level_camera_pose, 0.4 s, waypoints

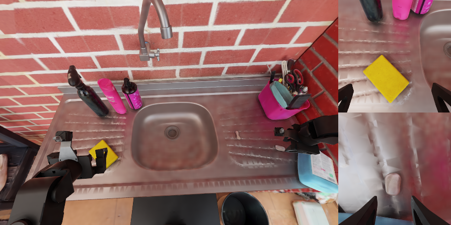R 482 558 169, -1 100 0, 27 0 96, 43. L -266 446 115, -4 74 67, 100 -1 6, 99. Base. Camera 598, -1 86 51, 100 1 0
R620640292499600500527500596043 L434612279496574567600499506099 B500500500

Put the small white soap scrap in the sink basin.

R618644291497600498530503595042
